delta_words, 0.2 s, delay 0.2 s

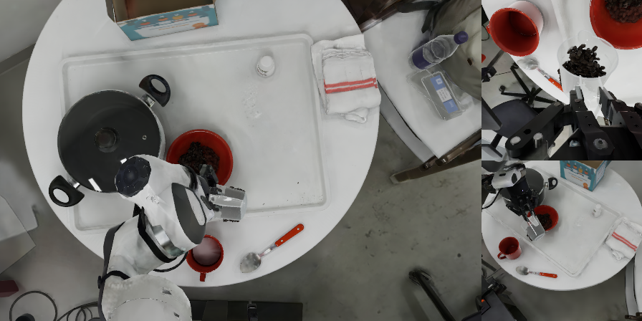R -54 1279 19, 37 92 -11, 15 5 99, 24. Camera 1485, 0 100 8, 100 0 0

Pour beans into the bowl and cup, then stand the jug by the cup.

R right 15 up 7 near 109 tipaway 1 ccw 2 tipright 3 close 24
